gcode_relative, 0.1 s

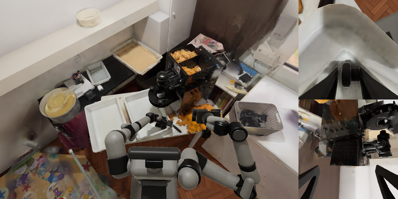R 279 -258 561, 77 -3 -63, 2 100 -2, 89. L 411 -83 24, -17 -38 -91, -91 42 -1, 34. Camera -146 0 1324, 54 4 -84, 3 -100 -2

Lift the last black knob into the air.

T2 G91 G1 X-0.3 Y0.4 Z-0.8 A0.2 B0.2 C0.0 S21.6
